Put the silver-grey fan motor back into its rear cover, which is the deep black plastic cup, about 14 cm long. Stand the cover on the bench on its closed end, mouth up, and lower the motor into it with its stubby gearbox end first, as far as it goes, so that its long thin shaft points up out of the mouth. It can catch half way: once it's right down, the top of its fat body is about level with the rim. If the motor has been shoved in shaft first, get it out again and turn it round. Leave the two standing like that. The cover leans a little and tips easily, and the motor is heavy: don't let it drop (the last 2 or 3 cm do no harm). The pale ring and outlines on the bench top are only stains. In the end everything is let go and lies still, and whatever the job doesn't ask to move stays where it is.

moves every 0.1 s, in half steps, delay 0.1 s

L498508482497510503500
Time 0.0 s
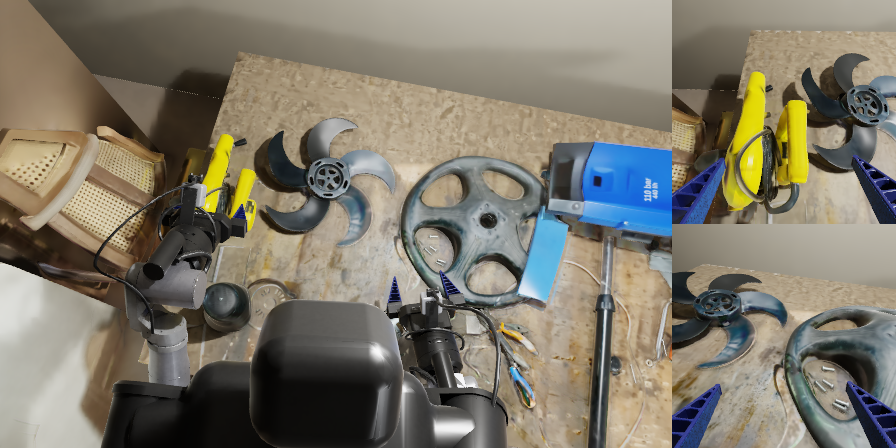C570 R555796333488529595599497514104e569744206 L446765364514558581599499484104e430760256

L497516466493522508500
L486532436489538515500e396474457
L484544411484554518500e377460445
L476552401482558522500
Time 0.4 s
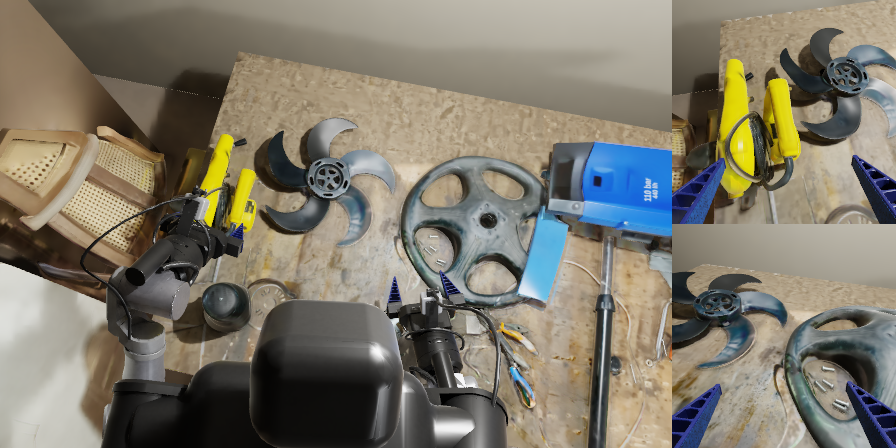C570 R555796333488529595599497514104e569744206 L446771351531565569589505455103e417756250

L476550403482556520500
L476550403482556518500
L478550402482556520500
L478550402480556521500
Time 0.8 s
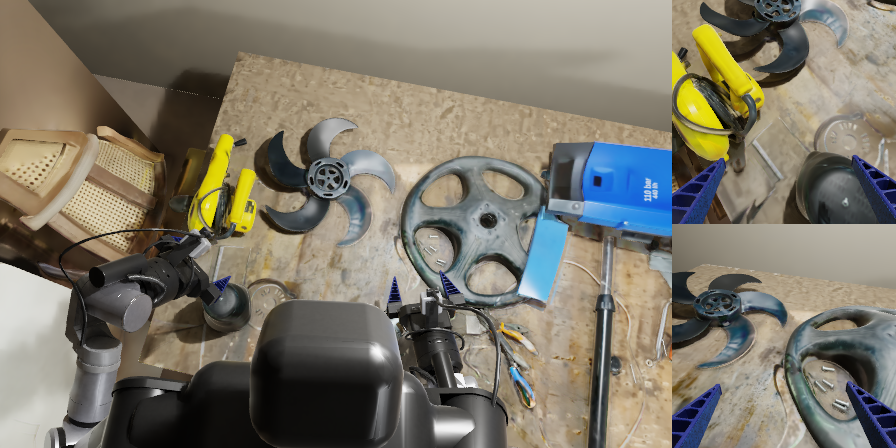C570 R555796333488529595599497514104e569744206 L442781330545578543560508421104e401746243

L482548402480558519500
L487538425485544514500
L493528448490528510500
L496514474495514505500
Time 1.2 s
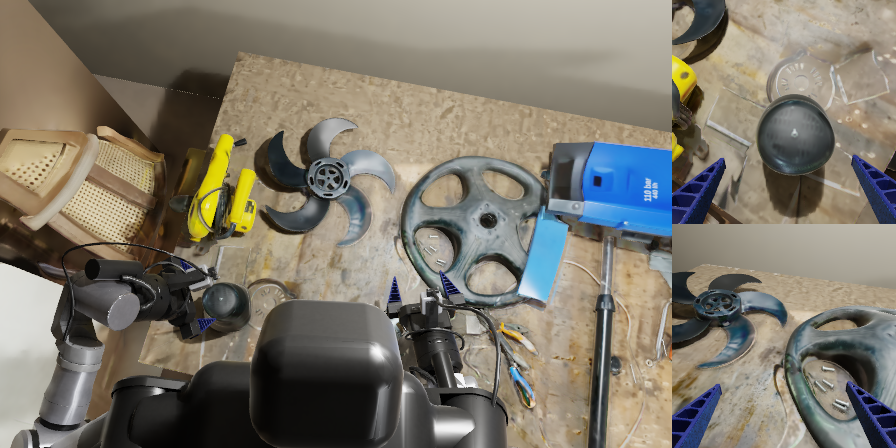C570 R555796333488529595599497514104e569744206 L440788315546587519531504405104e394740241

L500504490e485484499
Le487486499
hold
hold
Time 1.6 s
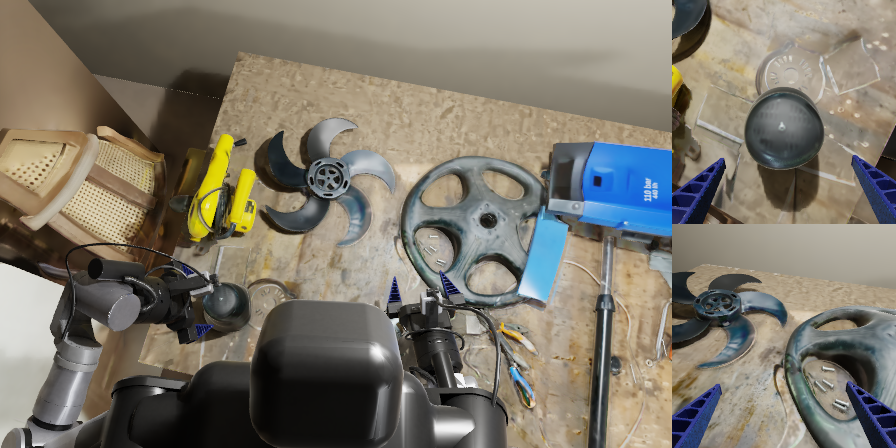C570 R555796333488529595599497514104e569744206 L439789314546587517529504404104e392738242

hold
L501512504497500497500
L502524510495502495500
L511538514495502495500
L519544512e502504516
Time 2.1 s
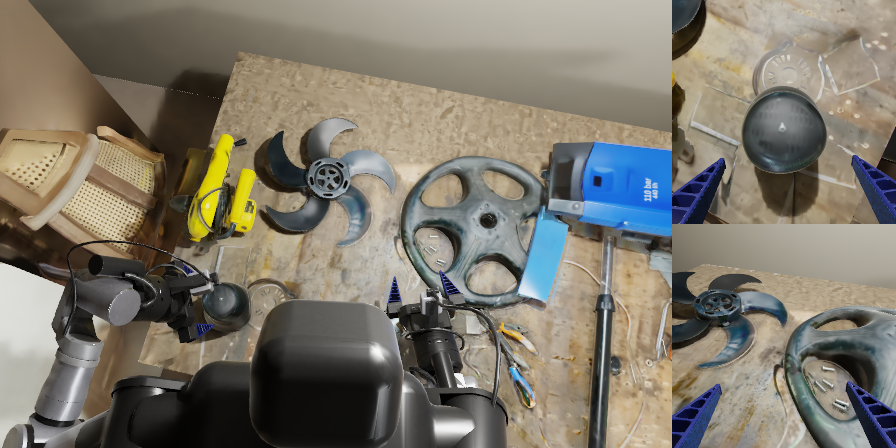C570 R555796333488529595599497514104e569744206 L440794315548586514528500404104e392739243

L518540508e497498513
L513530505
L513524505
L513520505
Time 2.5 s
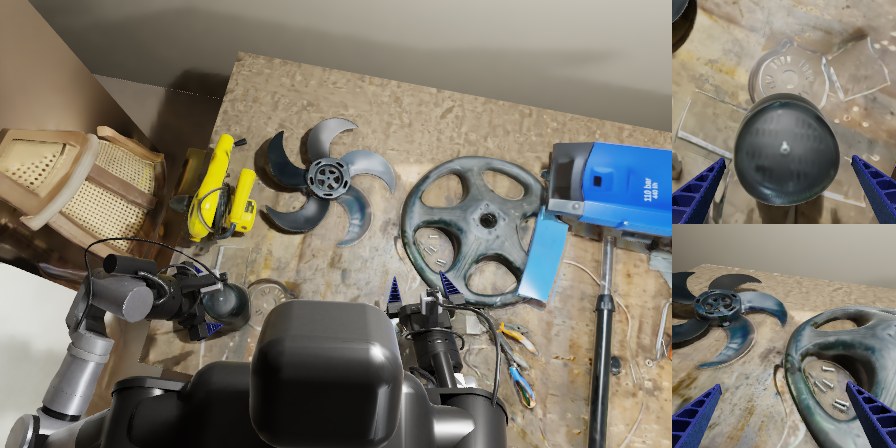C570 R555796333488529595599497514104e569744206 L444800316549586514528500404103e393739245

L510516506e492492510
L507512505e486488511
L505510503
L505508503
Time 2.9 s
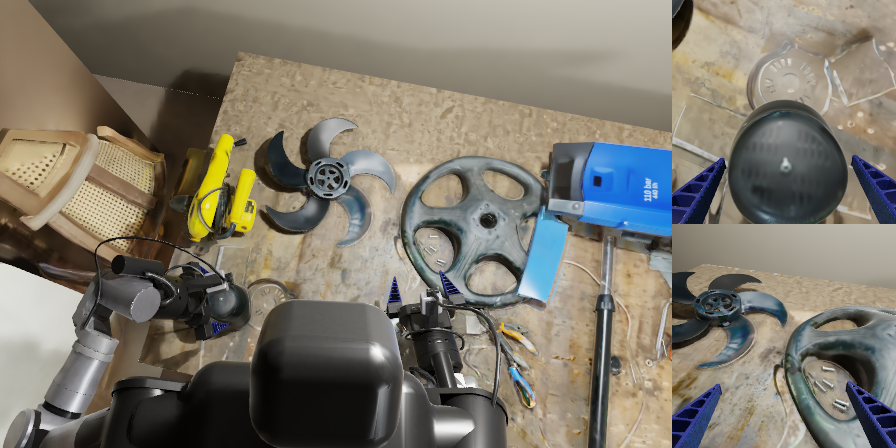C570 R555796333488529595599497514104e569744206 L445803317549586514528500404104e392739246

L505508505
L505510503e490490508
L507508503e486486511
L500504502500500500460
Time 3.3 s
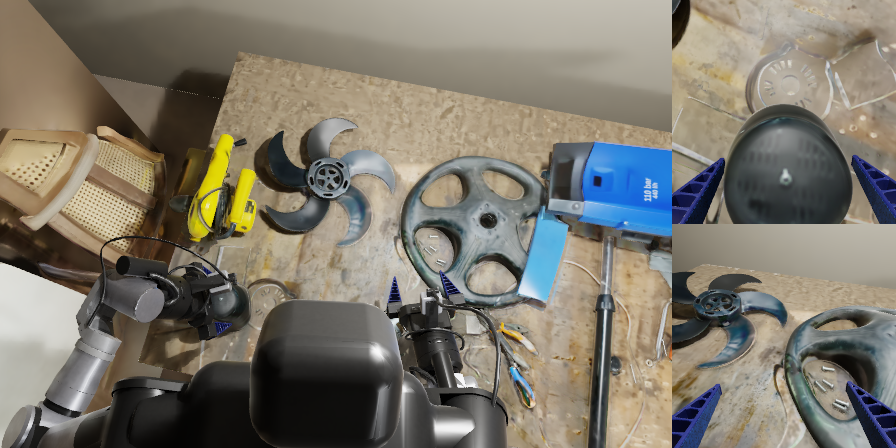C570 R555796333488529595599497514104e569744206 L447805317549586514528500404104e392739247

L500500502500500500460
L498500502500500500460
L498500502500500500460
L498500502500500500460
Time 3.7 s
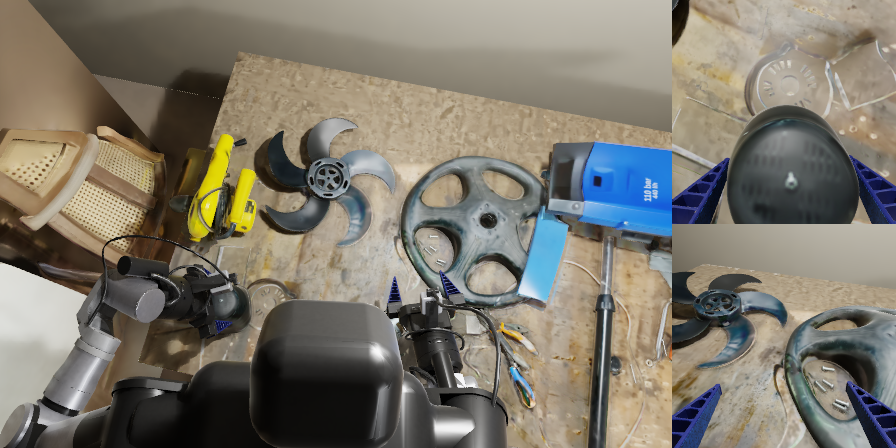C570 R555796333488529595599497514104e569744206 L447805317549586514528499404095e391738248

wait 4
L500490500
L500480500
L512462508490490490490
L521450514477480479490
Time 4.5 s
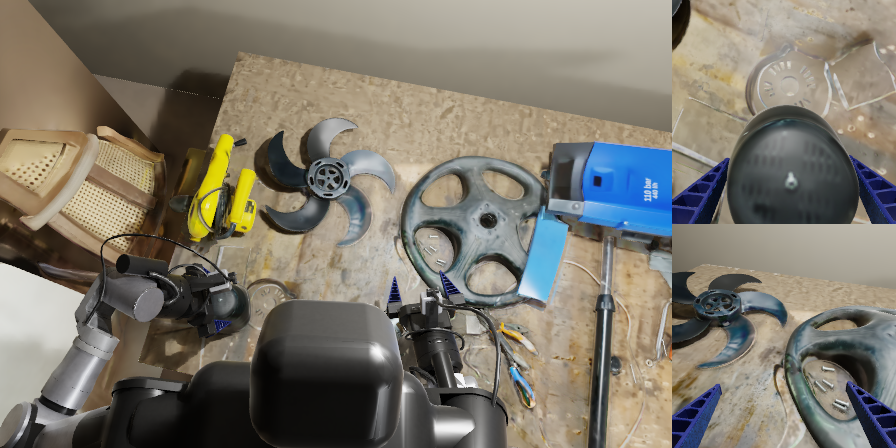C570 R555796333488529595599497514104e570744206 L448801317551585512531494405095e391737250

R491500498493498508460 L526450525469472472490e501500543
R483498498487494515460 L528454526464466467490
R466492495477488528460 L528460526462464466490
R452492494469484538465 L530464524462464466490
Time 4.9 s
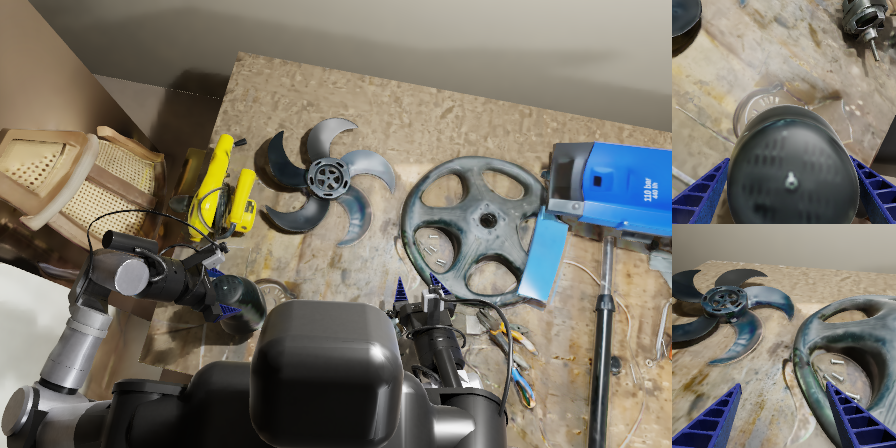C570 R552797332480537591598511517059e579742209 L454792321568573505546462420095e392738256

R445490494466482542477 L531466522462464466490
R445490494464482543491 L531470520462464466490
R447490491464482541500 L531474518461466464490
R447490491464482543500 L530476516461466464490
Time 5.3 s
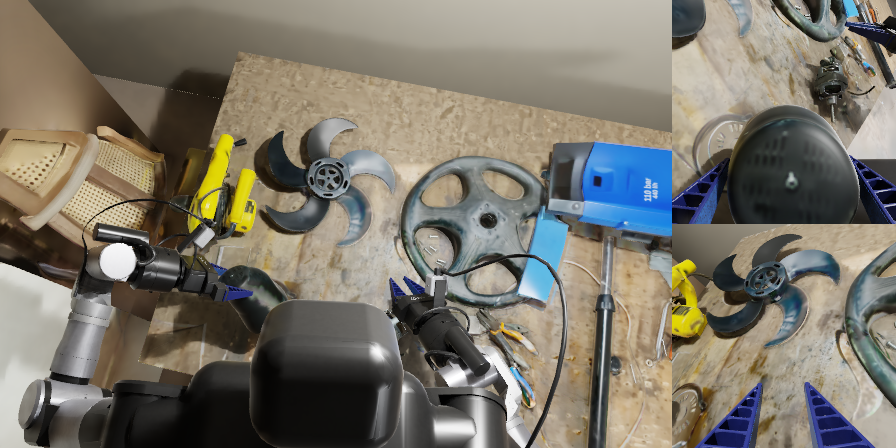C570 R540795330455549575585548520037e600734225 L461786325584554506549430449095e396742259

R451494492464482543500 L532480515459464464490
R440494489471480537500 L534484513461464464490
R477502497480488519500 L518492506477480480490
R488512501484494512500 L517494504477480480490
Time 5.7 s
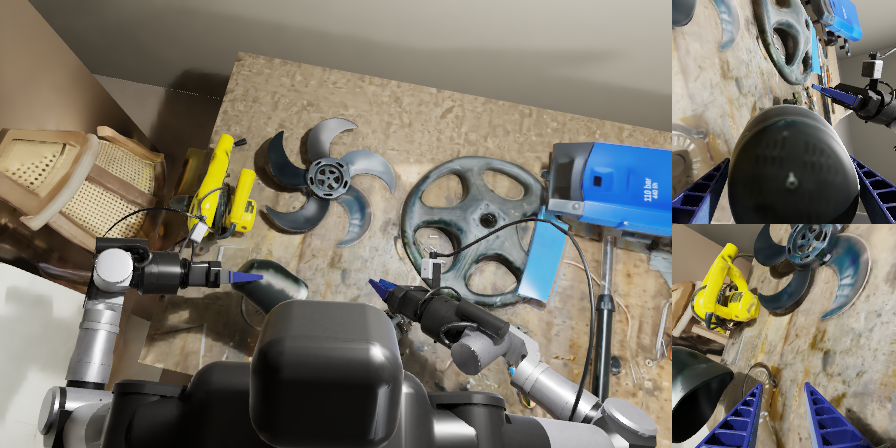C570 R530793328435548558567573514037e615719251 L467783327592537513540411479095e401747256

R487504495484492518500 L513492505484484485490
R475500491481488525500 L521496502477478479490
R483500489478486521500e481458588 L515494505482484484490
R468498487470482531500e466480587 L522498499477480479490
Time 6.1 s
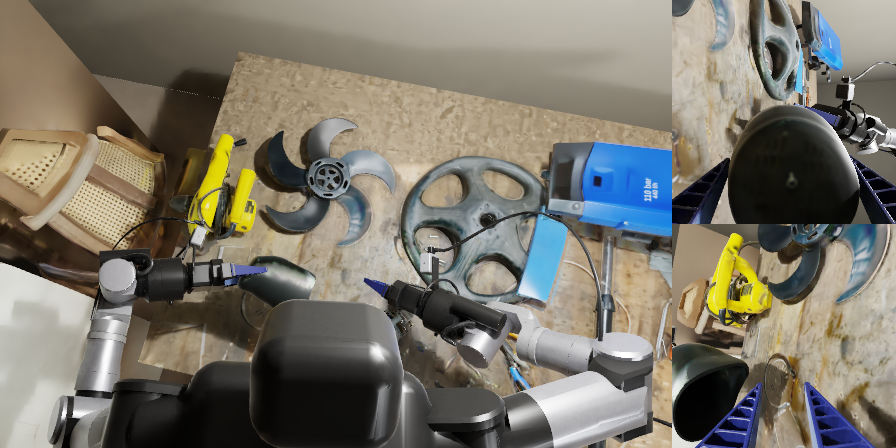C570 R525793327425544548554584507037e614709273 L471782328594528521529404497095e405750251

R457496489466482540500 L531494503466470469490
R455498490466482540500 L537498500461466464490
R459500493467482538500 L537498500461466464490e561526441
R470502496475486528500e463552518 L530500497472474474490e551518452
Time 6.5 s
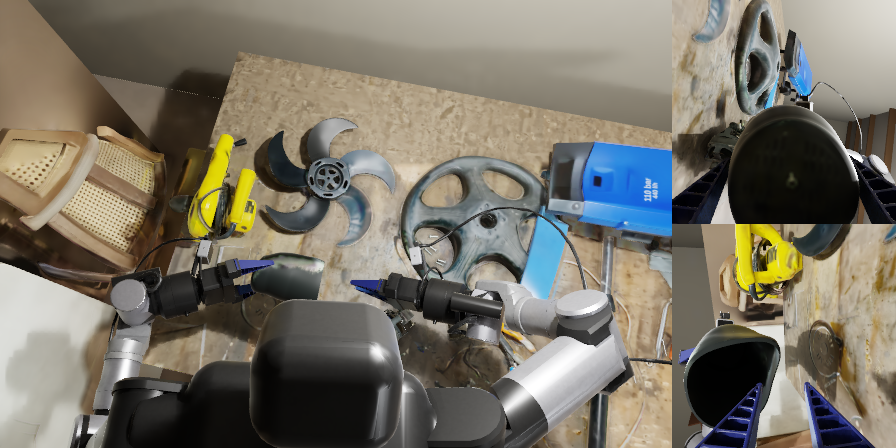C570 R516791325409530530528595490037e607711286 L477781329592515535507403523095e411753245

R482504500485492518500e479546498 L518498500482482484490
R493500506494500510500 L508496500490492492490
L503498497
hold
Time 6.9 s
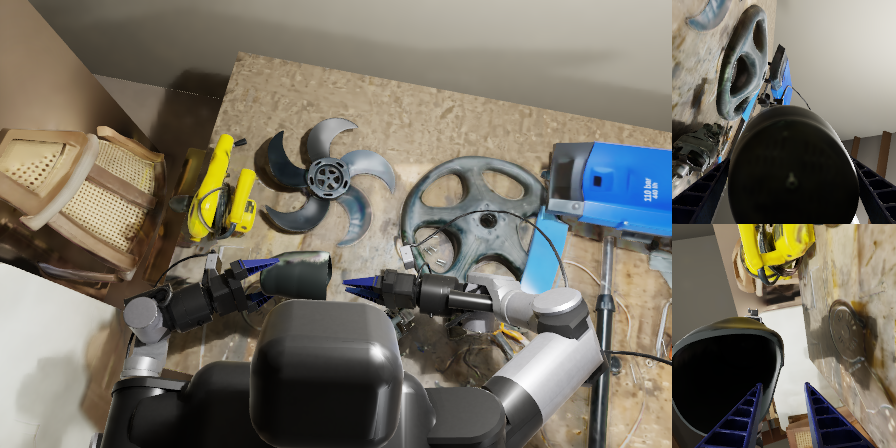C570 R513791324405522523518597482037e602718288 L480781329589511544494406535095e417755239

hold
R492502502
R483504506502500498500
R468506511
R462504513503500497500e491518498
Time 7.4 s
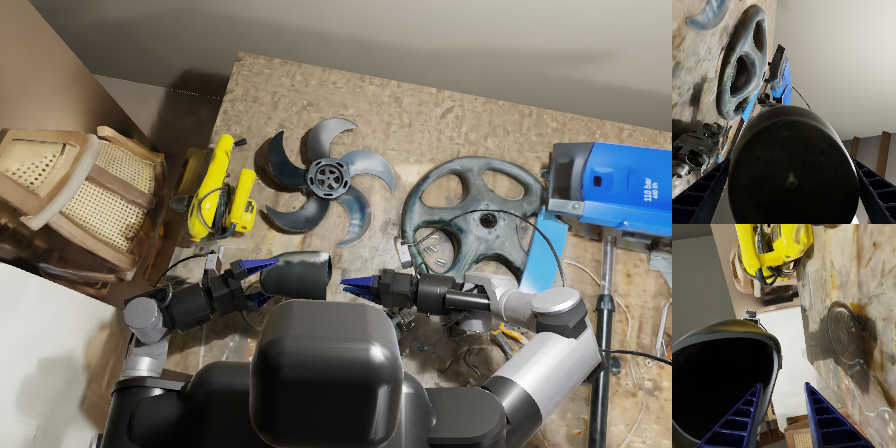C570 R510792326405523523519597482037e601719288 L480781329589510544494407535095e417755239

R463504510e493518495
R481502506
R482502504502500500500
R485506505
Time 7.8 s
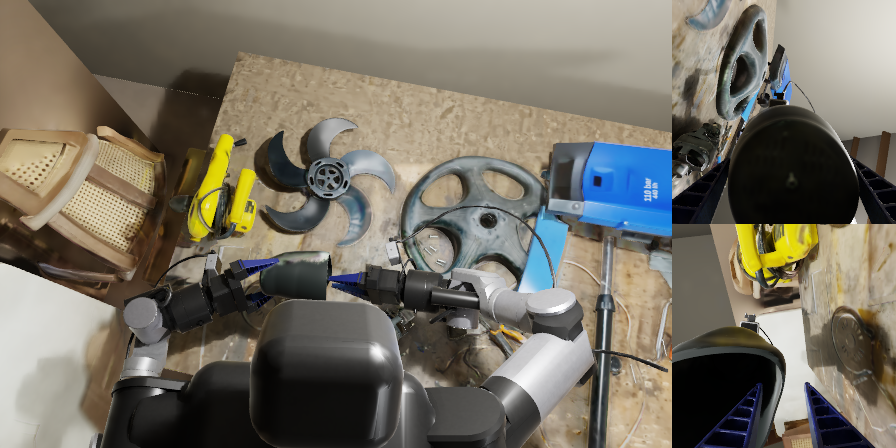C570 R505793327406524524520597484037e599721289 L480781329589510544494407535095e417755238

R480502504
R485504505502500498500
R485504507
R489500505
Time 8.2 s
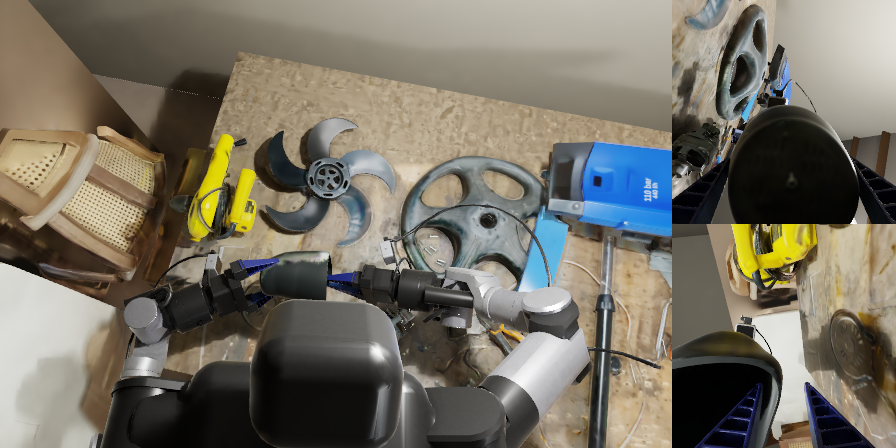C570 R501794328406524523521596485037e598722289 L480781329589510544494407535095e418755238

R489500505
R489502505
R491500504500500500463
R498502502500500500463
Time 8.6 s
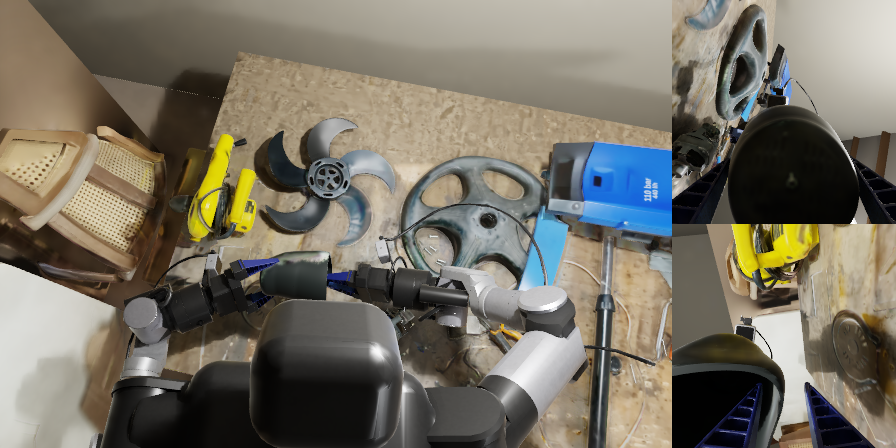C570 R499794328406524523521597485022e597723290 L480781329589510544494407535095e418755238

R500502502500500500478e503506493
R502504502500500498490
R502504502500502498490
R502504502500502498490
